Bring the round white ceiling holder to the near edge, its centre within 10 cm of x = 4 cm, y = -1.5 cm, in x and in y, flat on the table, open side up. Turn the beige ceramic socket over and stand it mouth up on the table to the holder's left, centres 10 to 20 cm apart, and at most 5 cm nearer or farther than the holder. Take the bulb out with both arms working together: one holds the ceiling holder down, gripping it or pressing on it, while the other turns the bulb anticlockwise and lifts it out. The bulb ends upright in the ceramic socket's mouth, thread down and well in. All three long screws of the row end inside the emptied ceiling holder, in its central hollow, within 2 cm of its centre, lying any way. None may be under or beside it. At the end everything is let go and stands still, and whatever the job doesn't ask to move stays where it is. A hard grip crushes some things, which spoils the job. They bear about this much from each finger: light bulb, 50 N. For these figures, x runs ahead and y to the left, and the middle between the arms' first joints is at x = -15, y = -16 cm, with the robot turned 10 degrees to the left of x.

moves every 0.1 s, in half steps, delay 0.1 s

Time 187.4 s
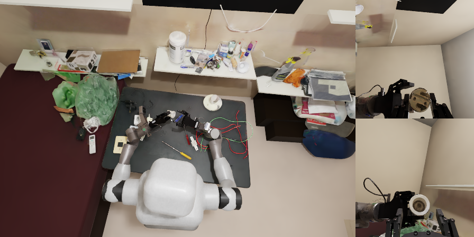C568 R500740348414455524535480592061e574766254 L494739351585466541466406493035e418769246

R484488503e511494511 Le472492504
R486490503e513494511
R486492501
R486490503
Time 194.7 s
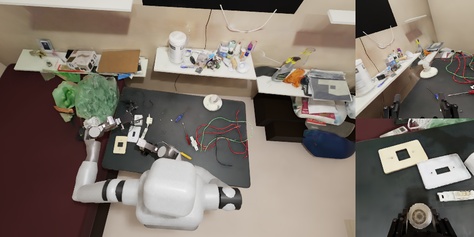C568 R444801315435570529540500592049e554770254 L447744355591497541539530413067e382747246

L486502505519496513500
L486500505521496511500
Re505498512 L484500507519494511500
Re505496514 L488500507512496507500
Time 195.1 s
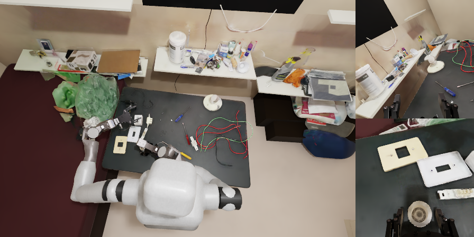C568 R444802314435570528540500592059e554769254 L445744356590500543538546420067e381746246

L494498502
hold
hold
hold
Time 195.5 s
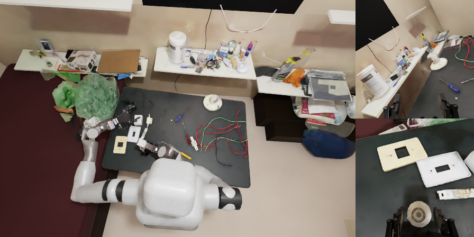C568 R444802315435570529540500592059e555769255 L443744357590500544538550422067e381746246

R508478495 L500500498506500506500
R516458495 L502502498513502511500
R524438498502504502500 L502502498517504513500
R534434502502506502500 L502500496519506515500
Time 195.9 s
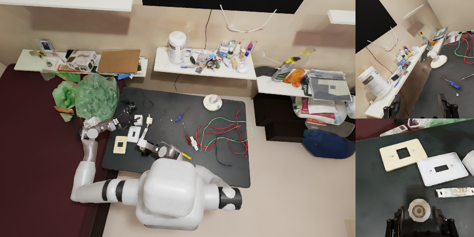C568 R446797314436571529541500591059e556769255 L444745356590502543534557425067e381746246

R538434502502508502500 L500504496517506517500
R549456515506516502500 L500504498519506517500
R556472528510522503500 L502504498521506517500
R558488528506522504500 L502502496519506515500
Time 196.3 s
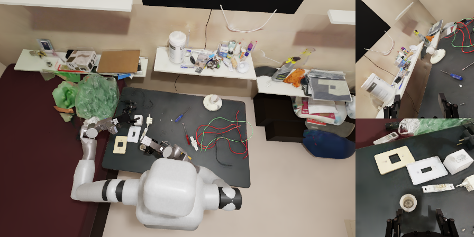C568 R455786316438569537549497587059e559769253 L444745355591507540523570433067e381746248

R556492530506524504500 L502502496519506517500
R561498538510528503500 L500504496521506519500
R550502529508522503500 L500500498517504515500
R552504529506522504500 L500500500517504515500
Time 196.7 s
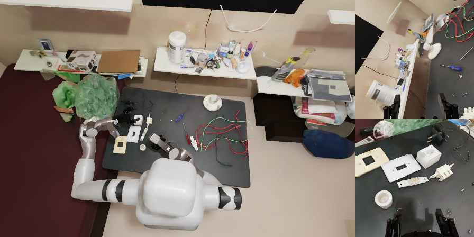C568 R467784324444565552563492577059e562770243 L444747354592514537511581443067e381746249

R558500536508526503500 L502500498521506519500
R552502531506524504500 L500496498519506515500
R550502529506522504500 L502496498519504513500
R557500536508526503500e504498470 L502500498521506517500
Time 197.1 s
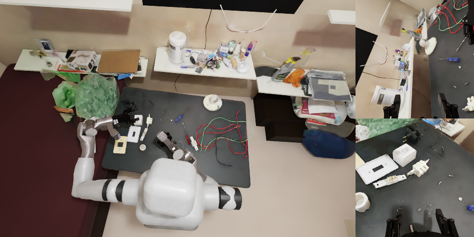C568 R478784331453560564575490565059e563770235 L444748354591520536498589454067e381746251

R552502533508524501500 L502498496519506515500
R550502529508522501505 L502498498521504515500
R556502534508526503505 L502500496523506517500
R552504531506522504500 L504496496519506513500
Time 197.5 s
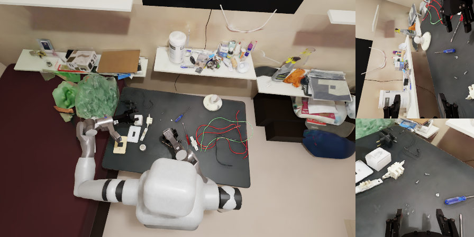C568 R489784338464555576586487550062e562770230 L444749353590527536485593467067e383748251

R552506531506522504500 L502496498519506513500
R559504538508526503500 L502498496521506517500
R552504533506524502500 L502496498519504515500
R552504531508524501500 L504496498519506515500
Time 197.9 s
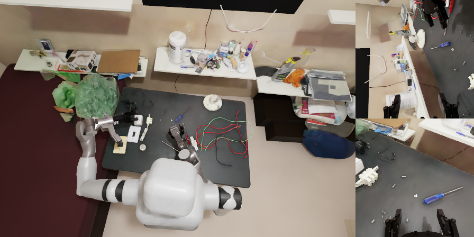C568 R500784346477549584593486534064e560769226 L444749352588532536473594481067e385750252

R557502536510526503500 L504500496521506517500
R550506531506524504500 L502498498519506515500
R550502533506524504500 L502498496519506513500e480480493
R558500536508526503500e495504514 L502500496521506517500e453452483
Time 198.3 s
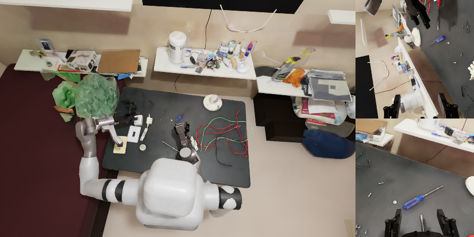C568 R511784353491543590598487517064e556769225 L444749352585537538462592496067e386751253

R554502533508524503500e503504520 L503506490515508517500
R552500535510522501500 L505508488513510517500
R557500538510526501500 L505506490517512519500
R550500535508524503500 L505506490515512517500e468456498
